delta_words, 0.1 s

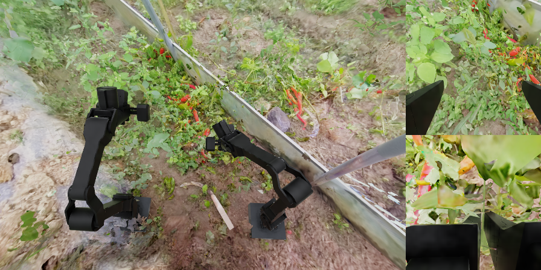R 105 908 442, -4 88 47, 100 4 1, 1. L -279 696 498, 6 64 76, 100 -1 -7, 86. Camera 996, 0 88 47, 100 0 0

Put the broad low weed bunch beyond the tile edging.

R left 2 up 14 near 2 tipaway 0 close 1 L right 0 tipaway 0
